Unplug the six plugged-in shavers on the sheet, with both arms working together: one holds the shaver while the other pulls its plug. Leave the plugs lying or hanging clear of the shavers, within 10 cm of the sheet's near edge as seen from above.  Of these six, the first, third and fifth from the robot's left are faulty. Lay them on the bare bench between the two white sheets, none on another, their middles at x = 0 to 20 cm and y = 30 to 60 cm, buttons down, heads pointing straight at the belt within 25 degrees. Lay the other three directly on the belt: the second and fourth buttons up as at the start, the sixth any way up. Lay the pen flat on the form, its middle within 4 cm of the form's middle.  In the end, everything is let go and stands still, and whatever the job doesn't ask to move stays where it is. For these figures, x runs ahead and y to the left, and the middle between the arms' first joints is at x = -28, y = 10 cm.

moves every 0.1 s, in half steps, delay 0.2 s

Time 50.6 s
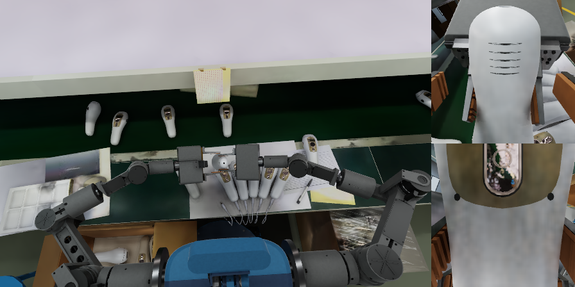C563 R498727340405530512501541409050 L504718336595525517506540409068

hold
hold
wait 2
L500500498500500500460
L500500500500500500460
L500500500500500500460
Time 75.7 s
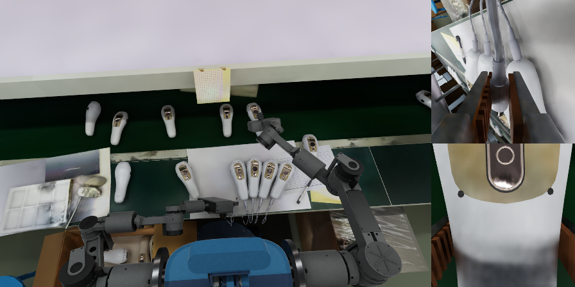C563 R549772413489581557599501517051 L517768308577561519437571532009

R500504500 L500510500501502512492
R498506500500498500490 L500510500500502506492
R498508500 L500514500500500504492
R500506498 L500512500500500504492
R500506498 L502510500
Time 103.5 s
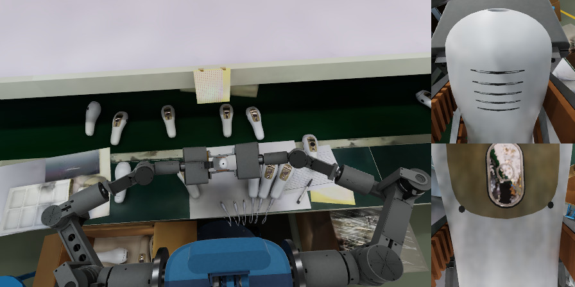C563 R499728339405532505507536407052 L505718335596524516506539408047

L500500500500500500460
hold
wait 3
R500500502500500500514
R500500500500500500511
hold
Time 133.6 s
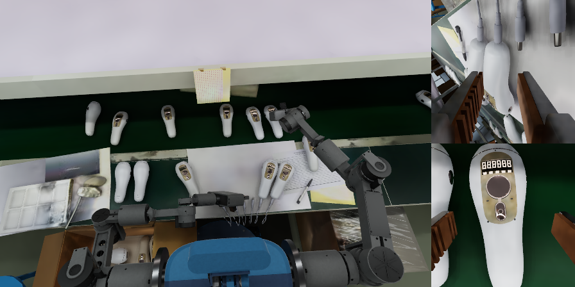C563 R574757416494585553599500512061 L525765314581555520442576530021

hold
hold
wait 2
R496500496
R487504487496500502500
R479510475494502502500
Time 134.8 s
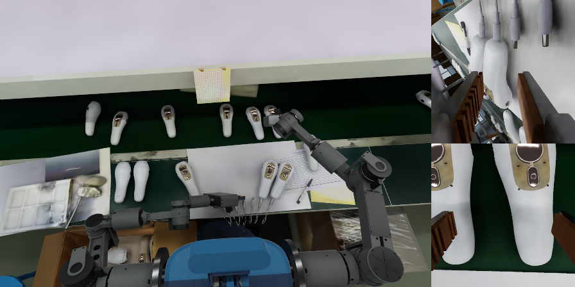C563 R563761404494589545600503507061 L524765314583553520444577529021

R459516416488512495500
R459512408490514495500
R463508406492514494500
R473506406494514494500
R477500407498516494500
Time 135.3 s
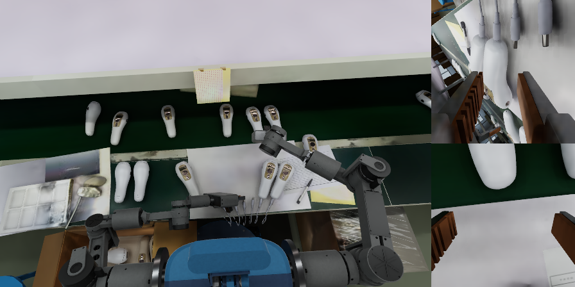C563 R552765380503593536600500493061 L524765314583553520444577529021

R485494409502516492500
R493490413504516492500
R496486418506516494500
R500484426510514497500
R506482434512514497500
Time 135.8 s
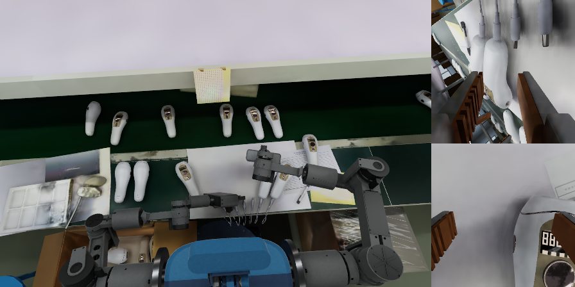C563 R548763355514592536597494476061 L524765314583553520444577529021

R507480440512514499500
R507480446512512501500
R508480456512510501500
R508482464512510501500
R508484472510508503500
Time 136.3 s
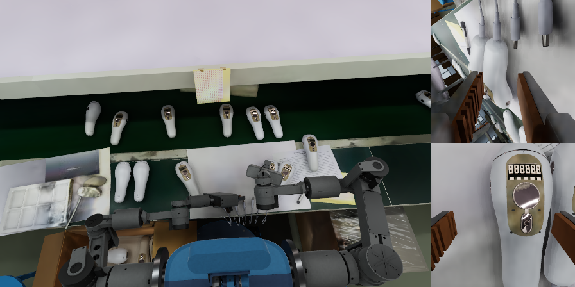C563 R550758339520587544593497463061 L524765314583553520444577529021

R505488480506504502500
R503494490
hold
hold
hold
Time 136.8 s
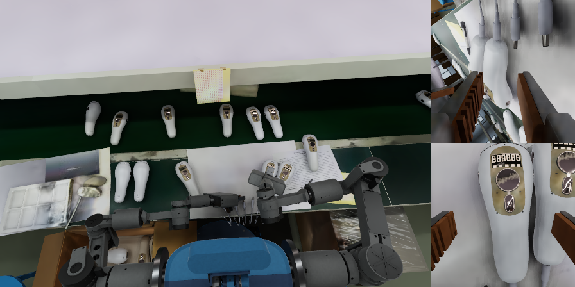C563 R551756334521586547592500460061 L524765314583553520444577529021

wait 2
R500512498502500500500 L500500500500500500509
R500522498 L500500500500500500509
R500528496
R500528496
R500528496
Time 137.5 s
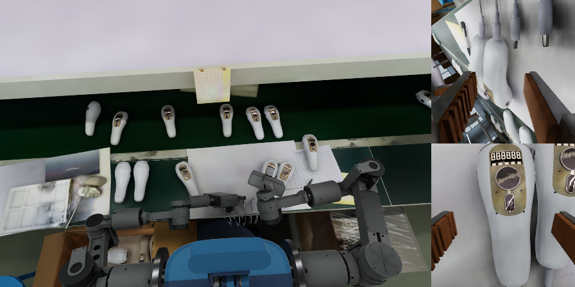C563 R551759334521585548591501459061 L524765314583553520444577529030

R500528498
R500528498
R498526496
R498524496
R500522498
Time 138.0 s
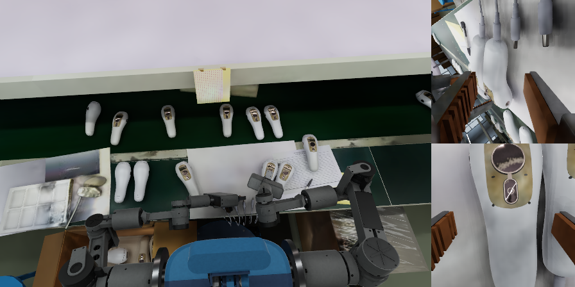C563 R551766334521585548591500459061 L524765314583553520444577529030

R500520498
R500510498
R500508500502500500500
R500512500
R500514500
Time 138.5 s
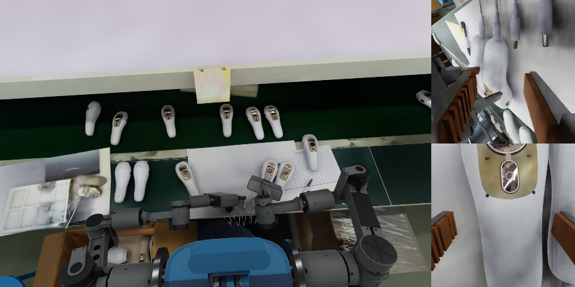C563 R552770333521584549591501459061 L524765314583553520444577529030

R500510500
R500508502
R502510504
R502510504
R502508504
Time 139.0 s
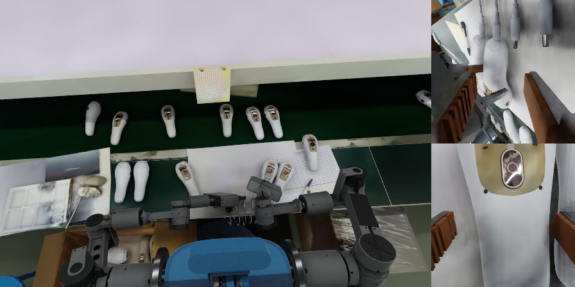C563 R552773334521584549591501459061 L524765314583553520444577529030

R502506502
R500506502
R500506504
R502504502
R502504502
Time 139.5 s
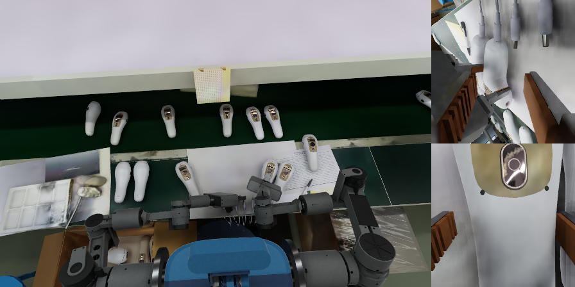C563 R552775335521584549591501459061 L524765314583553520444577529030

R500504502
R500504502
R502504502
R502504502
R500504502
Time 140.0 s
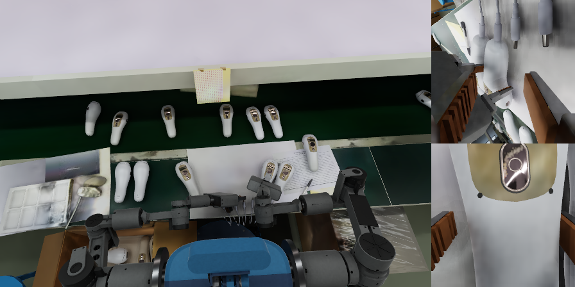C563 R552776335521584549591501459061 L524765314583553520444577529030

R500504502
R500506502
R500506502
R502504502
hold
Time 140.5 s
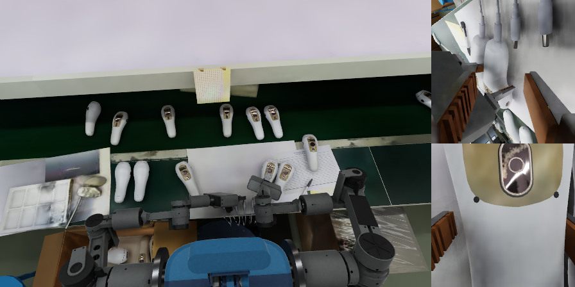C563 R552777336521584549591501459061 L524765314583553520444577529030

hold
hold
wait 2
R500500500500500500460
R500500500500500500460
R498500498500500500460
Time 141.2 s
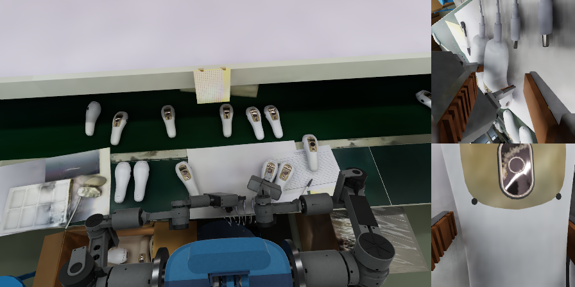C563 R553778336521584549591501459051 L524765314583553520444577529030

R500500500500500500460
R500500500500500500460
R500488500
R500476500
R500472500
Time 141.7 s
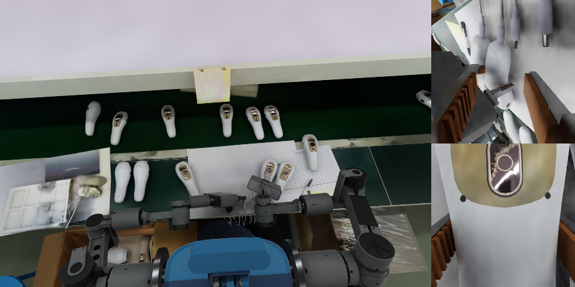C563 R553777336521585549591500459051 L524765314583553520444577529030

R500472500
R500472502
R500472502
R500470502
R500478500
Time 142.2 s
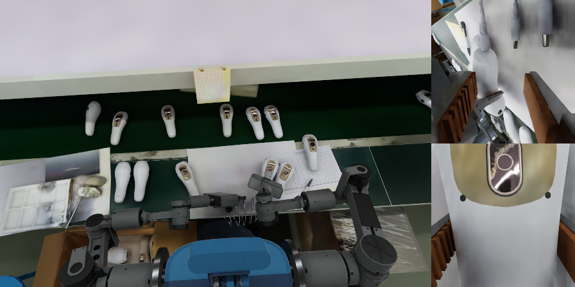C563 R553770336521585549591500460051 L524765314583553520444577529030

R496482504
R492480508
R485480509498496500490
R481482511
R479484513500496500490
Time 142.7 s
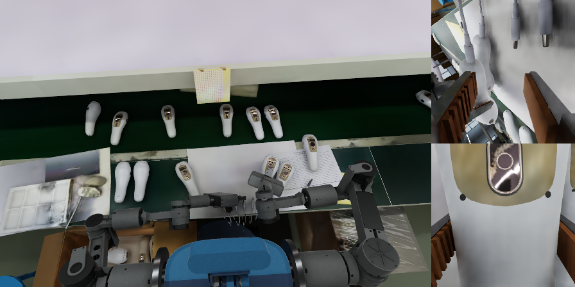C563 R551764337521585548592500460051 L524765314583553520444577529030

R481486511500494500490
R492492506
hold
hold
hold
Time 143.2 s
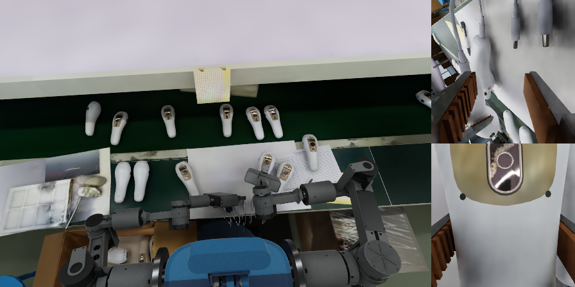C563 R548762339520585548593500463051 L524765314583553520444577529030

L520490503
L558472505500504500500
L566466502500506498500
L532482498
L506496498
hold
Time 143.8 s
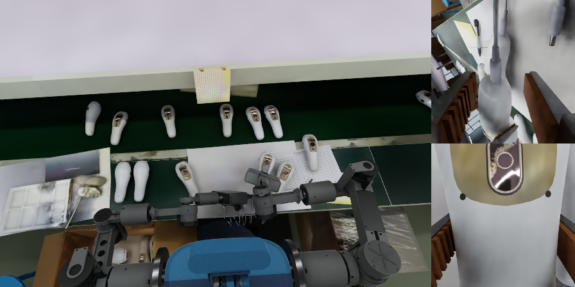C563 R548762339520585548593500463051 L534760314584552518445578530030

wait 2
L518510505
L549526515502502500500
L555526513504504500500
L528512502
L506502496
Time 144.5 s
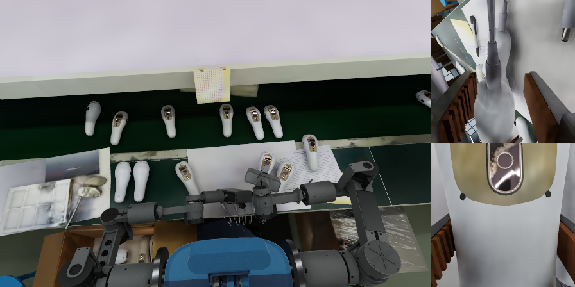C563 R548762339520585548593500463051 L541764317583552518445577532030

hold
hold
hold
L500500500500500500470
L500500500500500500471
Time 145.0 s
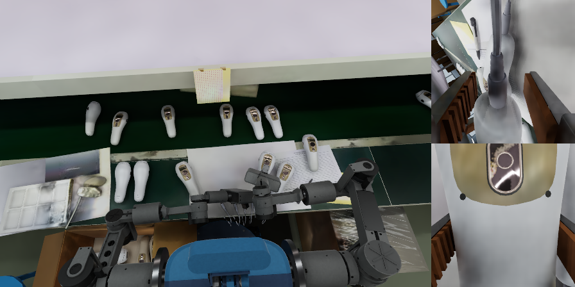C563 R548762339520585548593500463051 L542765317584552518445577532030

L500500500500500500492
L500500500500500500492
L500500500500500500492
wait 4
L497504488
L488508465
L486506461
L493504480
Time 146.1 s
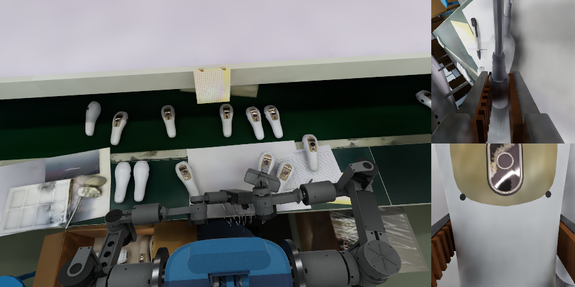C563 R547762339519585548593500464051 L541765314584552518446577532009

L498500496
hold
hold
hold
L508520504501500510492
L520556509502500532492
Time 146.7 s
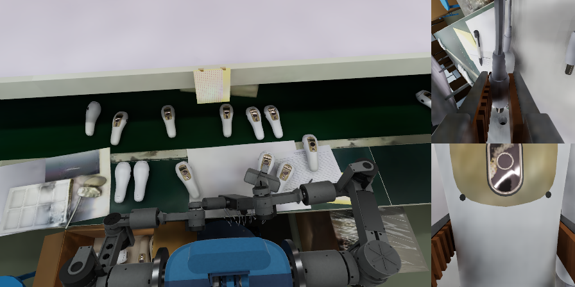C563 R547762339519585549593500464051 L540765311584552518446577533009

L524570501501500546492
L516548493500502538492
L508516492501502516492
L502500496
hold
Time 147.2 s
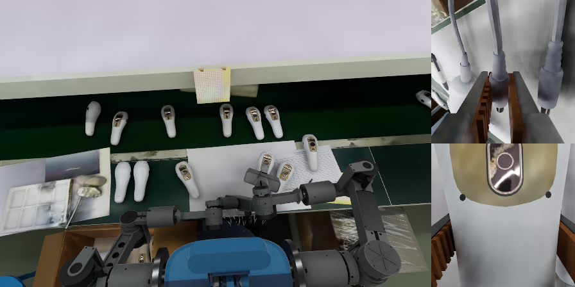C563 R547762339519585549593500464051 L543778311566573518426559533009

hold
hold
hold
L496492500500500500526
L492482500500500500526
L488478501500500500509
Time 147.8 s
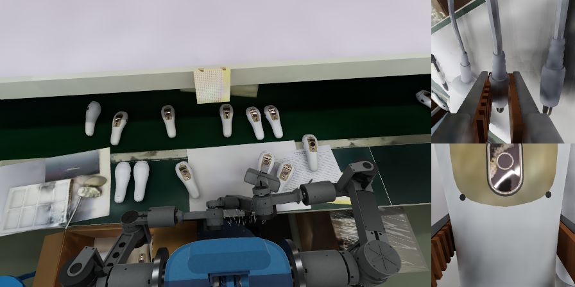C563 R547762339519585549593500464051 L543777311566573518426559533025

L486476501
L488476499
L490482499
L496492502
hold
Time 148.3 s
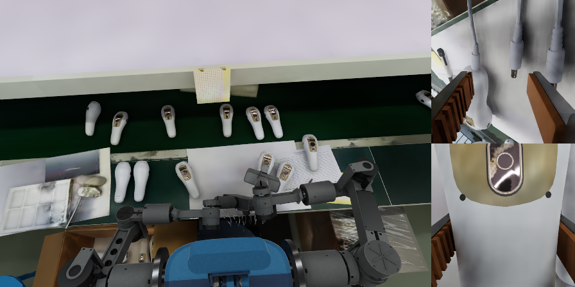C563 R547762339519585549593500464051 L540771311566573518426559533034

hold
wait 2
L492500504
L471500512496500500500
L443500525492498502500
L420496534492496502500
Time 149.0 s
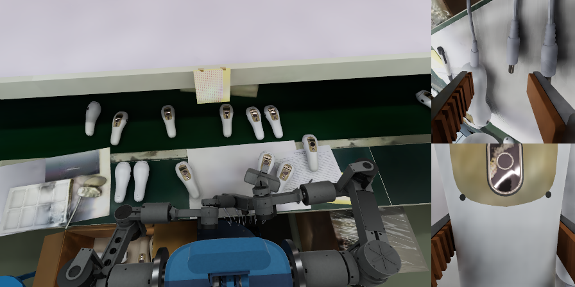C563 R547762339519585549593500464051 L537771312566573517426559532034

L402488537490494499500
L394476536488494497500
L390464530488492495500
L395454520488490493500
L403448513488490491500
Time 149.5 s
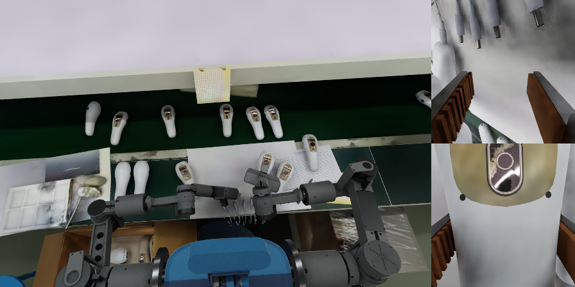C563 R547762339519585549593500464051 L511766320566574512426563523034

L418448506490490491500
L436452501494492492500
L454462498496494492500
L474478499496496494500
L490492499
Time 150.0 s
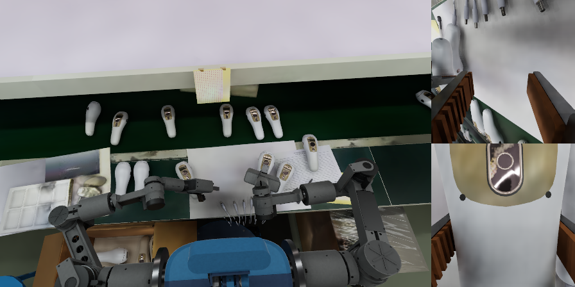C563 R547762339519585549593500464051 L492753320571569512430570513034

hold
hold
hold
hold
R490494499495504510490 L502492504494496498534
R480486501489506519490 L502484506486492493534
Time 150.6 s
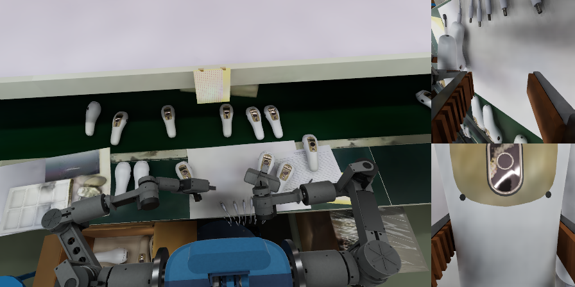C563 R547762339519585549593500464051 L491752320572568512431571512034

R476484501489506521490 L500482506484490491508
R478484501489506521490 L502484504484490491500
R478484501489506521490 L502484506486492491500
R478482501491508522490 L502482506486492491500
R478482501489506521490 L502482506484490491500
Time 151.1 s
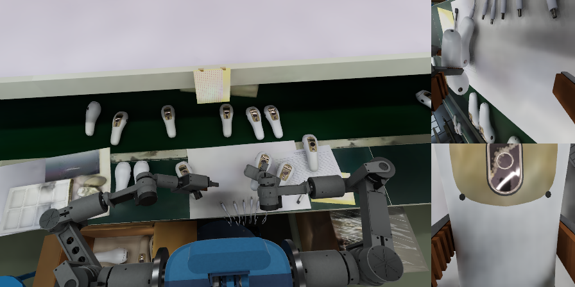C563 R541758339504592538589513457051 L491748321576564509436577496068

R478484501489506521490 L500484506484490491500
R476484501489506521490 L500484506484492493500
R476484501489506521490 L502482506484492493500
R478484501489508521490 L502482508484490491500
R478484501489508523490 L502482506484490491500
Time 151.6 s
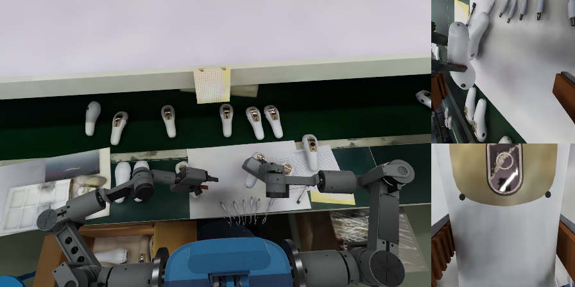C563 R535753338487595529582526449051 L492743323580559507443580479068

R478484501491506524490 L500482506486490491500
R478482501491506522490 L500484506486492491500
R478482501489506521490 L502484506484492491500
R478484499489506521490 L502482506484490491500
R478484499489506521490 L500482506484490491500
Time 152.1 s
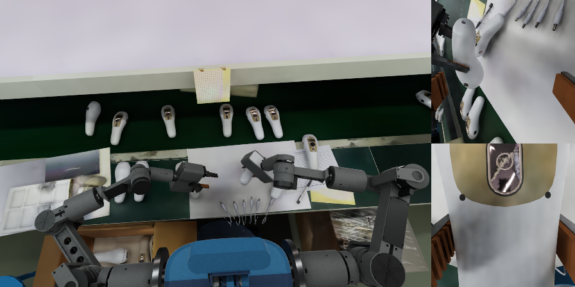C563 R529749338468593520572537441051 L492738325585553506452580463068

R478484501489506521490 L500482506484492493500
R478484501489506521490 L502482506486492493500
R476484501489506521490 L502484506486490491500
R476484501489506521490 L502484506484490491500
R478484499489506521490 L502484506484492491500
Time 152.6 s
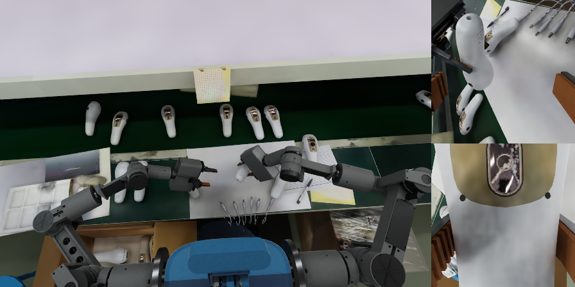C563 R522744339451586514559544433051 L492733327588547507463577448068

R478482499489508521490 L500482508484492491500
R478482501489508523490 L500482508484490491500
R478484501489506523490 L502484506486490491500
R478484501489506521490 L502484506486492491500
R476484501489506521490 L502482506484492493500
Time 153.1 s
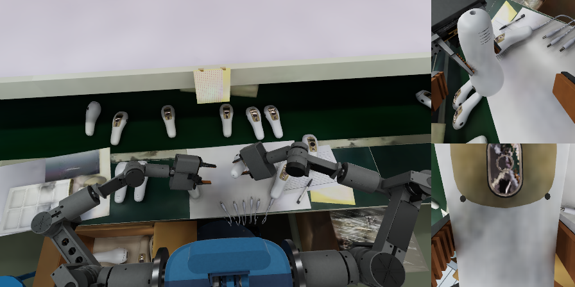C563 R516739339434575509545548425051 L492729328591540508474571434068

R476484501489506521490 L500482506484490493500
R478484499489506521490 L500482506486490491500
R478484499489506521490 L502482506486492491500
R478484501489506521490 L502484506484492491500
R478484501489506521490 L502484506484490491500
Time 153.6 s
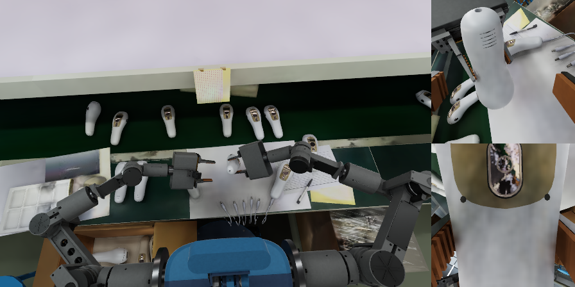C563 R510735339421561506530547417051 L493724330593535510486562423068

R478482501489508521490 L500482506484490491500
R478482501489508521490 L500482506486492491500
R478484501489506521490 L502484508486492491500
R478484501489506523490 L502484506484492493500
R478484501489506523490 L500482506484490493500
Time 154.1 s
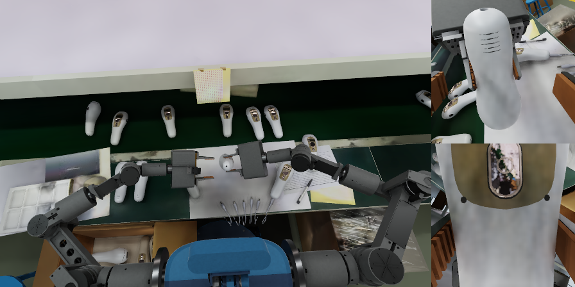C563 R503730339410544506515543411051 L493719332595528514498551414068

R478484501487506521490 L500482506486490491500
R488490499491504512490 L500490504492496496500
L500498500
hold
hold
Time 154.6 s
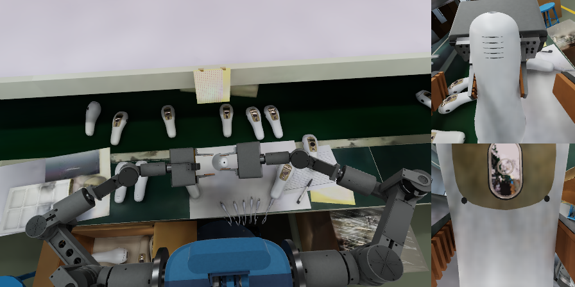C563 R500727340405531507506537407051 L493716334595525518506542410068

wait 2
L516504505
L547512515496500500500
L573516514494502500500
L562514507496502500500
L528506502
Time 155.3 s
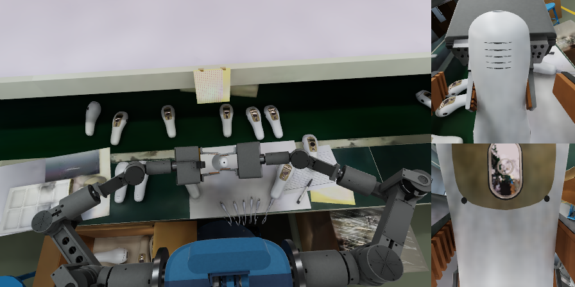C563 R500727340405531507506538407051 L502717336595526517505540409068

L506502498
hold
hold
hold
L500500500500500500460
L500500500500500500460
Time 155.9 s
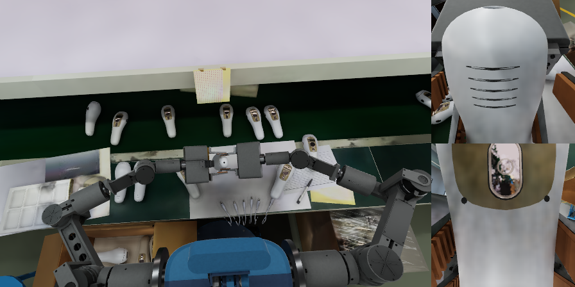C563 R500727340405531507506538407051 L505718336595526516505540408068

L500500500500500500460
L500500500500500500460
L500500500500500500460
hold
hold
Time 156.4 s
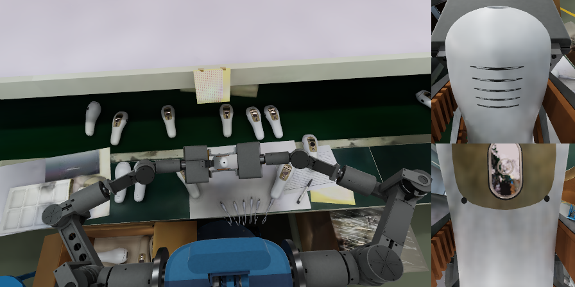C563 R500727340405531507506538408051 L505718336595526516505540408047

hold
hold
R500500500500500500514
R500500500500500500512
R500500500502500500505
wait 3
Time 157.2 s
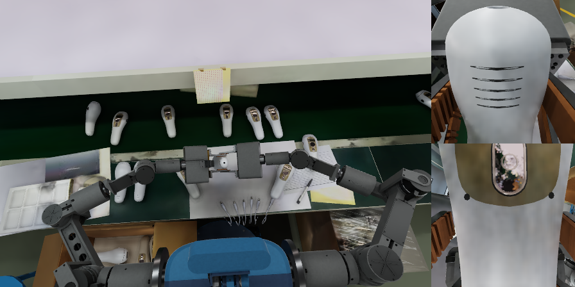C563 R500727340405531507505537407063 L505718336595526516505539408047

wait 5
R522494499
R564480497
R570476498
R536488500
R508498500
hold
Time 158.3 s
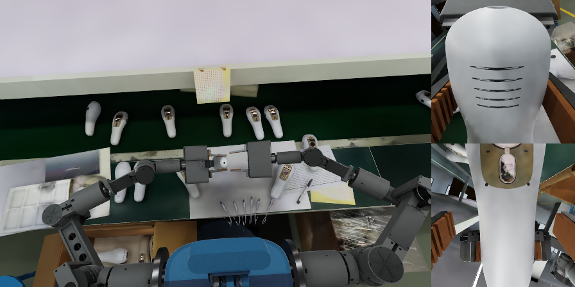C563 R511724339405531508505538408063 L505718336595526516505539408047

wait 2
L498504494502504502490
L493518476511512513490
L482538457523522525490
L467558446532532536490
L447572443538540544490
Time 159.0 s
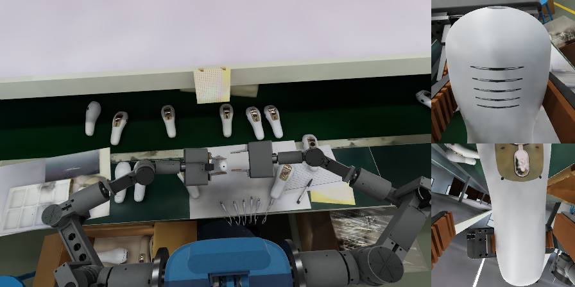C563 R511723339405531507505538408063 L504723330594534510492547412047

L423582448541542552490
L402586461543542556490
L385580476539542558490
L374566493535538558490
L376550505531532554490
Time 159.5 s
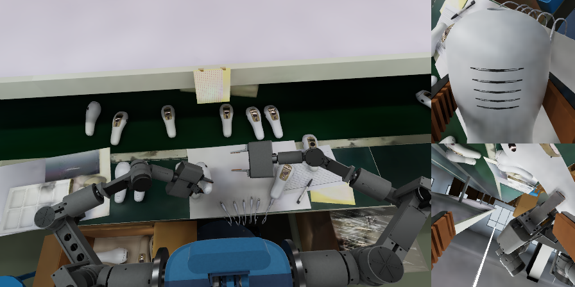C563 R511723339405531507505538408063 L481745318567574497435556448047

L389532510526524545490
L415518511518518535490
L450508507509510521490
L482502503504502508490
hold
